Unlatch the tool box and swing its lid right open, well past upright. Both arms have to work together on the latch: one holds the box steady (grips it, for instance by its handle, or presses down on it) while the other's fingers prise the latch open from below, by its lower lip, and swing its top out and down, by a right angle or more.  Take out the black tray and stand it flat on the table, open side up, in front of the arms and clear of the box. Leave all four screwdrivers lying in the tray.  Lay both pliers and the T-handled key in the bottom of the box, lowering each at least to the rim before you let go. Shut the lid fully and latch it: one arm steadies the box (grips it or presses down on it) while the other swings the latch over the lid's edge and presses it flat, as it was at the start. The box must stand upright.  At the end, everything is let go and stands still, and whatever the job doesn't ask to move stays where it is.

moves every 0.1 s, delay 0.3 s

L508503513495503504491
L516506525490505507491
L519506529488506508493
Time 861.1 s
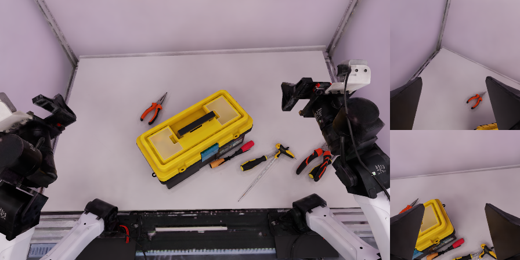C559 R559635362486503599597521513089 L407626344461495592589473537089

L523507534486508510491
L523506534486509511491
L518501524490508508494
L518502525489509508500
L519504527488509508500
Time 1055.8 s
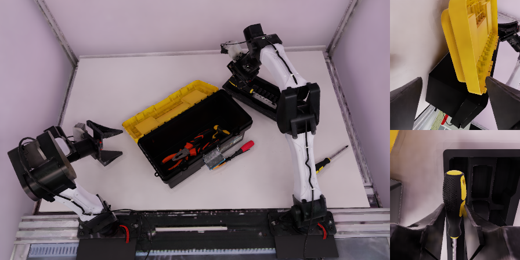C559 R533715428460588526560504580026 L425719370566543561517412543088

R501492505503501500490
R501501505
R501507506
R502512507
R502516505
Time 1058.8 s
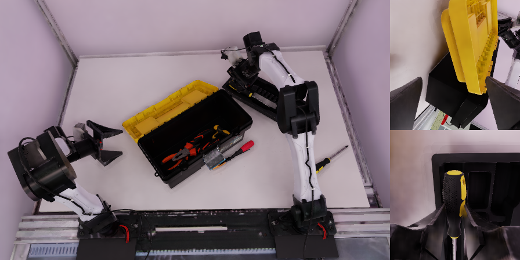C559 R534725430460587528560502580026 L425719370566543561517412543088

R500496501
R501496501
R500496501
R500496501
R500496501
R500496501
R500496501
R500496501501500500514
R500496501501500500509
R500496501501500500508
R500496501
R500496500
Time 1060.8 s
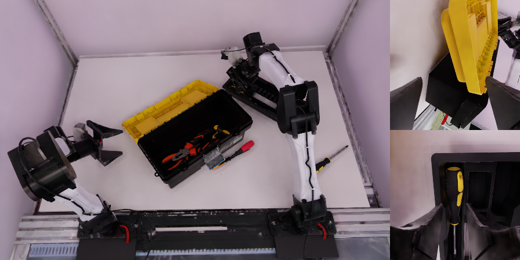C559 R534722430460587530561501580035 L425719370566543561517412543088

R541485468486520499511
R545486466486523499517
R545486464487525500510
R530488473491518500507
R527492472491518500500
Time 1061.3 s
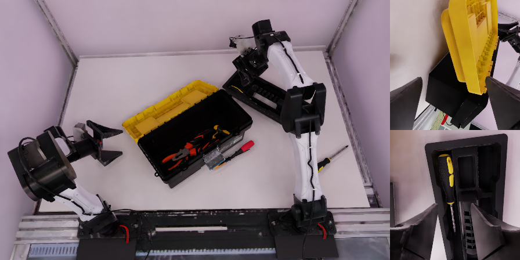C559 R544712428465589531572505569051 L425719370566543561517412543088

R527495470490519500500
R521498474491515500500
R526495472492517500500
R530493470492520500500
R522494473493515500500
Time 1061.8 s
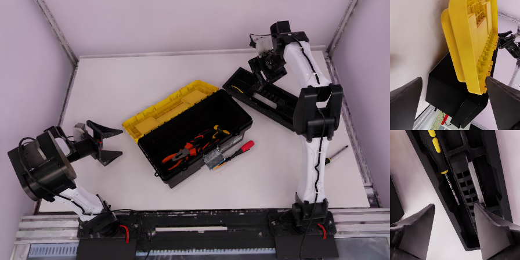C559 R557710419473592529587511547058 L425719370566543561517412543088

R524493472493518500500
R524494470493519500500
R527499459490523500500
R531498458490525500500
R530497458491526500500
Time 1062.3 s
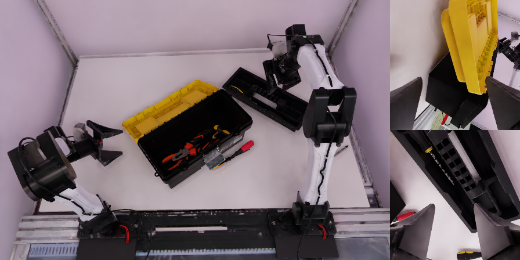C559 R567709410479594527595514527058 L425719370566543561517412543088

R527498458491526500500
R524501455491526500500
R522502455491526500500
R520504454491526500500
R519504455491526499500
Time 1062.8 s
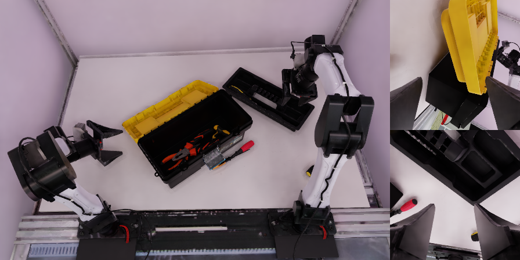C559 R578709397486596523599515497058 L425719370566543561517412543088

R517506454491526499500
R516508454491526499500
R514509453491526499500
R512510453491526499500
R510511453491526499500
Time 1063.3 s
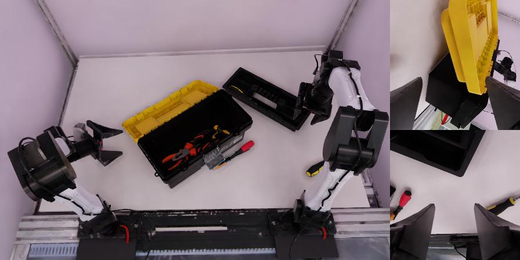C559 R585710380492598517593514465058 L425719370566543561517412543088

R508512452491526499500
R506512455491525499500
R504512460491522498500
R502510466492519498500
R501508476493513499500
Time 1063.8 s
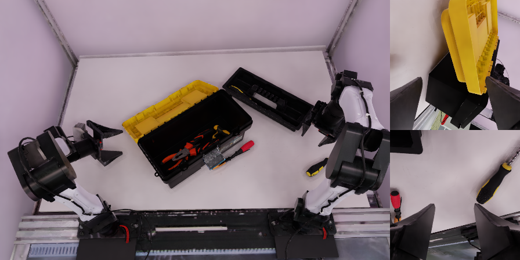C559 R590714363496599510577509437058 L425719370566543561517412543088

R501507479494511499500
R501506481494509499500
R500507479494508500500
R499506480494507500500
R500506481494507500500
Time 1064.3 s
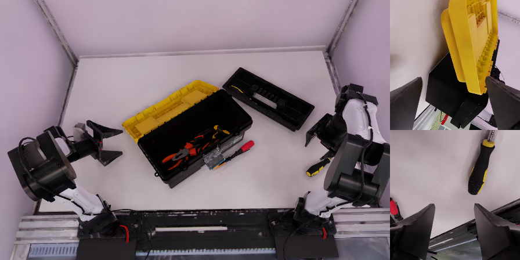C559 R591716355499600507565505424058 L425719370566543561517412543088

R499506482494506500500
R499506482494506500500
R499506482494506500500
R499504485495504500500
R499504488495503500500
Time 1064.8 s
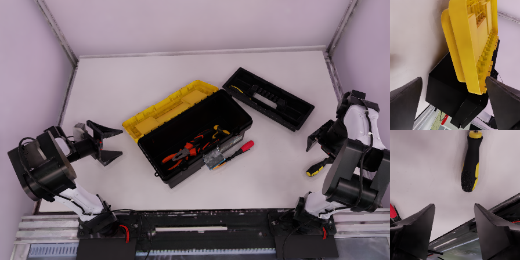C559 R591718350500600504558504419058 L425719370566543561517412543088

R499503491495501500500
R499503491495501500500
R499503491495501500500
R499503491495501500500
R499503491495500500500
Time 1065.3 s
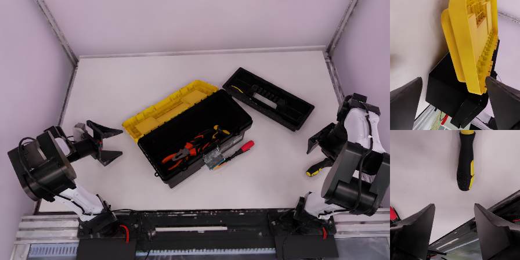C559 R591718349500600504556503417058 L425719370566543561517412543088

R499503491495500500500
R499503491495500500500
R498503491495500500500
R498503491495500501500
R498503491495500501500
R498503491495500501500
R498503491495500501500
R498503491495500501500
R498503491495500501500
R498503492496500501500
R498503492496500501500
R498502494497500501500
R499501496
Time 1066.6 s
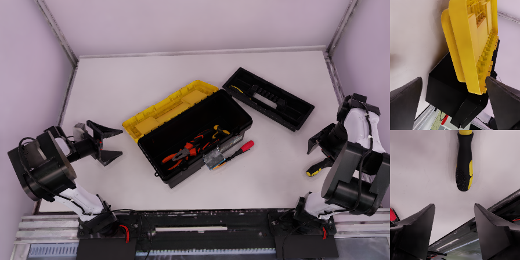C559 R592718349501600503556502417058 L425719370566543561517412543088

R499501497
R499501497
R499501497
R499501497
R499501497
R499501497
R502511495498498500500
R506521493499496500500
R506520494499496500500
R506521500501496499500
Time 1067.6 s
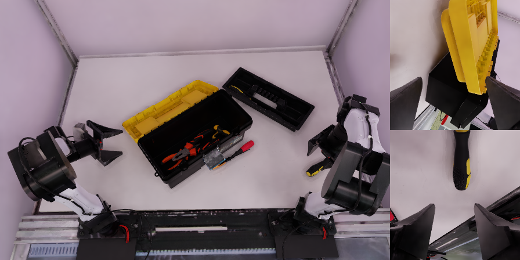C559 R591719348501600501555501417058 L425719370566543561517412543088

R506519508503496498500
R505521509504497498500
R505516508503497499500
R505513509504498498500
R505511510504498498500
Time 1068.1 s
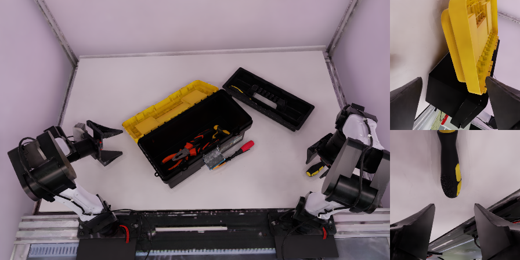C559 R592727343499600497556498417058 L425719370566543561517412543088

R504512509504498498500
R503512507503498499500
R503512507503498499500
R504511508503498499500
R504510508503498499500
